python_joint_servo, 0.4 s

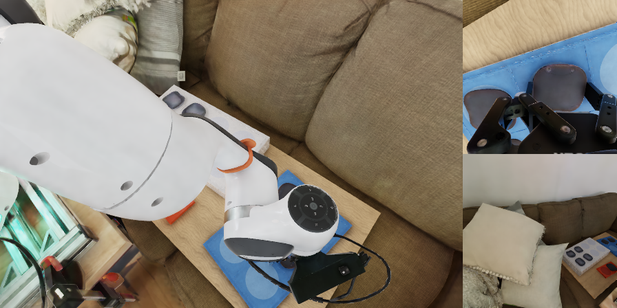R joints -53 76 1 -79 -7 157 -113, 399 -517 207, -2 -4 -100, -91 41 0, 76. Camera 278 -518 880, 30 42 -86, 70 -71 -11
arm.servo_j([-0.920, 1.324, 0.016, -1.386, -0.115, 2.739, -1.968])
arm.gripper.move(0.076)

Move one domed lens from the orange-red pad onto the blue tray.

arm.servo_j([-0.949, 1.332, 0.050, -1.359, -0.083, 2.698, -2.001])
arm.gripper.move(0.036)
